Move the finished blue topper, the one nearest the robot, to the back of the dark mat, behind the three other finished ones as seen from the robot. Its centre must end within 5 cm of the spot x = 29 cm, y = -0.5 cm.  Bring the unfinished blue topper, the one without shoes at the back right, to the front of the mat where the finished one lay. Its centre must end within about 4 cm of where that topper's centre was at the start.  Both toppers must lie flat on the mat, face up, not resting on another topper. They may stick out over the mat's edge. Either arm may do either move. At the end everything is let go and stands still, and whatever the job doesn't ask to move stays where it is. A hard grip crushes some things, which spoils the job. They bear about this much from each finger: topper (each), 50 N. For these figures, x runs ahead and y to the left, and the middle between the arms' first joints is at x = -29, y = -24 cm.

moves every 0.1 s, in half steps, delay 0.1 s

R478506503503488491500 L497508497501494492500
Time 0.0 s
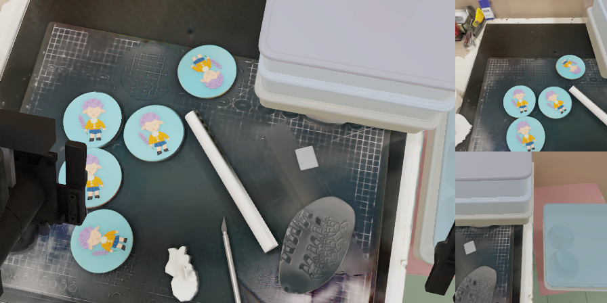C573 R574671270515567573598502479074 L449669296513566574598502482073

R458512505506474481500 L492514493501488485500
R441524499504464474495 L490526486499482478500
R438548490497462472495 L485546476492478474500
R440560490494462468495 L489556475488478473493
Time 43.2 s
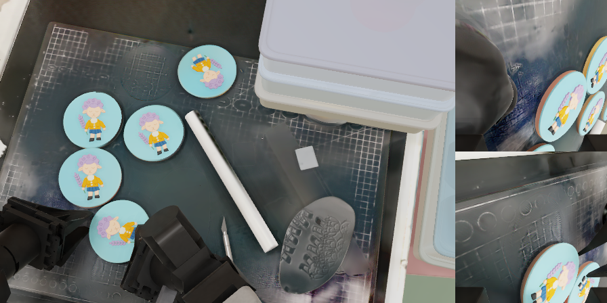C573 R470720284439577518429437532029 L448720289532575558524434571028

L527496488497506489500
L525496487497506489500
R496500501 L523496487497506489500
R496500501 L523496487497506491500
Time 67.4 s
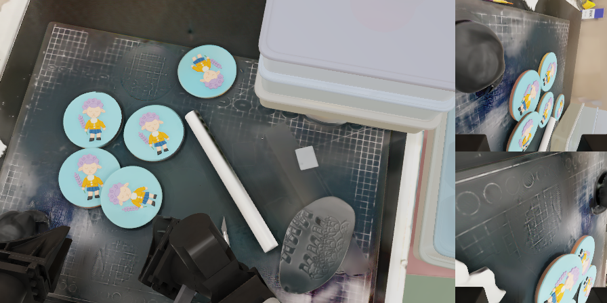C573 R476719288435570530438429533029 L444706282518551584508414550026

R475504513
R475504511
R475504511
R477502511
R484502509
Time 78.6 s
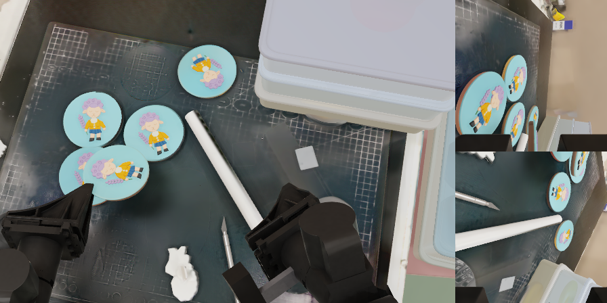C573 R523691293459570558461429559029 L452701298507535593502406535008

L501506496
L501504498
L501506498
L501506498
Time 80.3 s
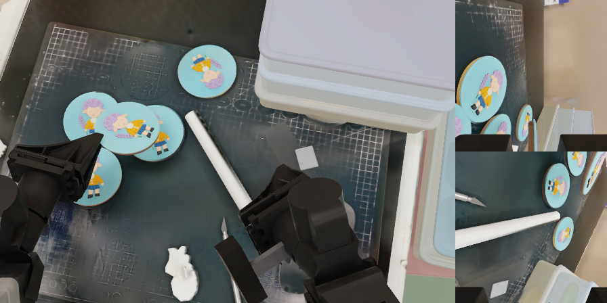C573 R521694302461571559463429560029 L455700321527534590512406532008

R478504552 L499496567505526510493
R477504556502504501500 L499496571505528510493
R478502552 L497496566505524510493
R476504553 L496496568505526510493
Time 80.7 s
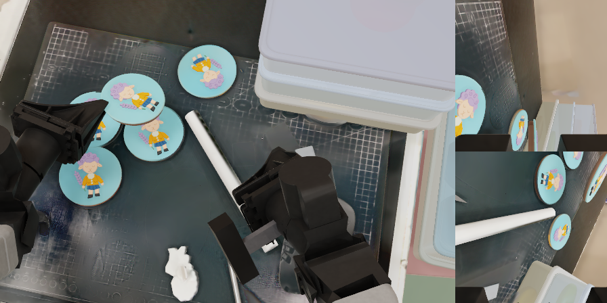C573 R520695308463571560465429561029 L456699333537534587519406529008

R473504554502502501500 L497498573505528510493
R475506551 L493500565505524510493
R473510548502502501500 L493510565506520508493
R473510548 L494516561504516508493
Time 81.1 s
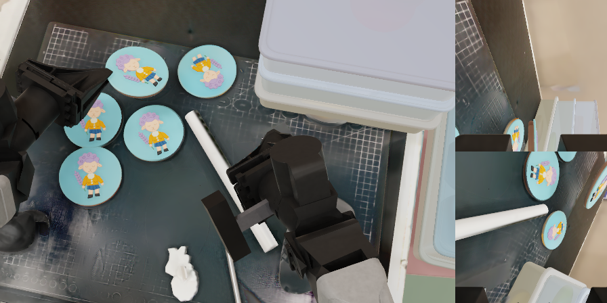C573 R518696315463570561466429561029 L457699344546534582525406525008

R473510548500502500500 L492522561504512508493
R477506537 L490518537503508505493
R480506529 L490518530503504505493
R481508525500502500500 L490518530
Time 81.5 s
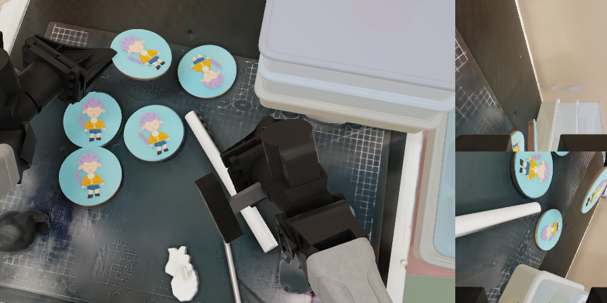C573 R517696320464569563467428561029 L458701352549533580527406522008

R480512527 L489522532
R479514525 L489524528
R482512523 L490522522
R480508523 L491520520
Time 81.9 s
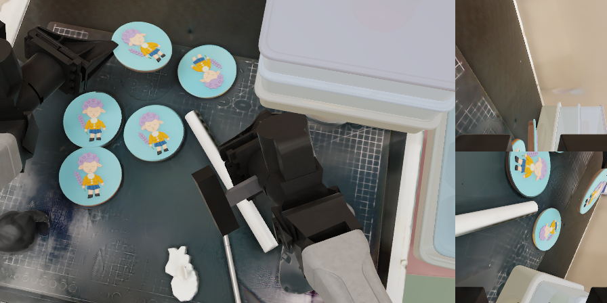C573 R516697322465569563467428561029 L457704356549533580527406522008

R480508521 L493518521
R482510521 L493518521
R481512519 L491518520
R482512517 L490516516
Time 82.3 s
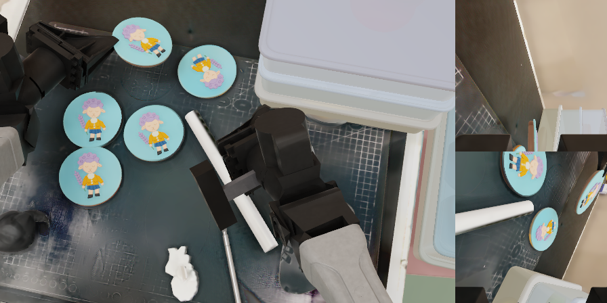C573 R515697324465569564468427560029 L457705359549533581527406521008

R484512511 L490514509
R484510509 L491512508
R484510509 L489510507
R484510509 L489512507
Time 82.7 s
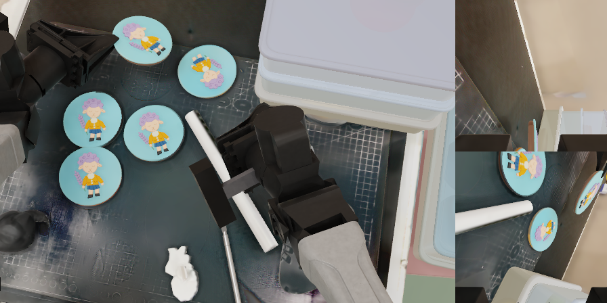C573 R515697325465569564468427561029 L457705359549533580527406521008

R487510506 L490512505
R494508504 L494510504
R499502504 L495506503
L495502503
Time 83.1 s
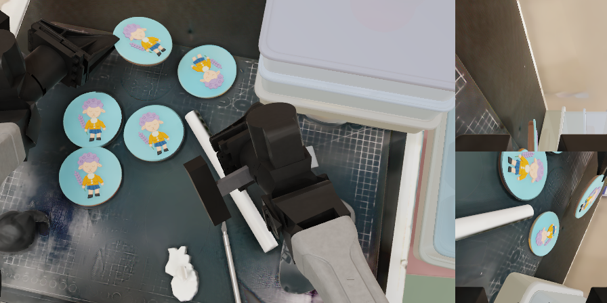C573 R513698325465570562467428561029 L457707360549534580529407522008

hold
hold
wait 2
L485516501496502505493
L472530501497502509493
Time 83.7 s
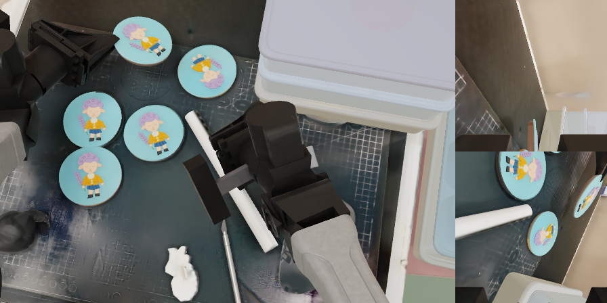C573 R513698326464569563467428561029 L457707360549535580530407523008

L472536501498504512493
L477536499499504510493
L492526497500504506493
L501518496501504503493
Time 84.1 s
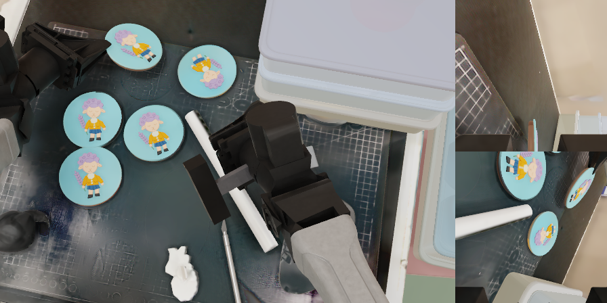C573 R513698325464569563467428561029 L452713360547540579534409525008

L505512497498502499514
L504512499495500496510
L504518499485498493521
L504522499478494490507
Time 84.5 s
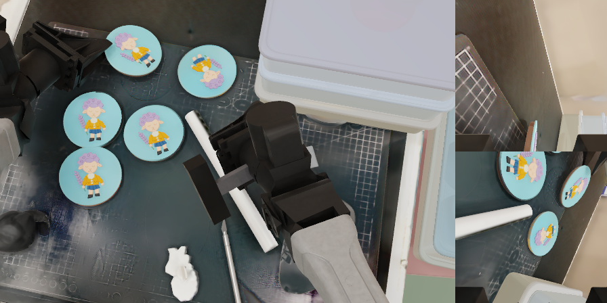C573 R513698325464569563467428561029 L452715360548541577534410527023

L504520501476492490506
L501516503475490492500
L496514501480490496500
L490510499484490499500
